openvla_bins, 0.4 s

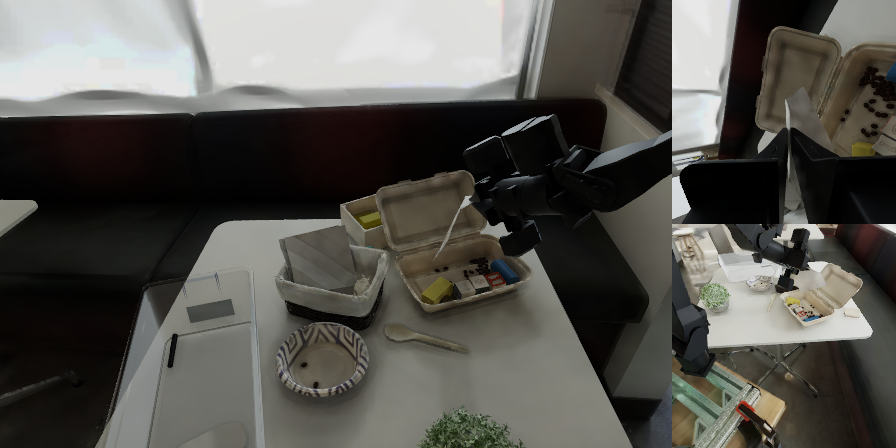R 241 -42 734, -29 -1 96, 42 89 14, 1. Camera 596, -7 -83 -56

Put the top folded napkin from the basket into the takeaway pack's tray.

140 160 152 128 128 128 0
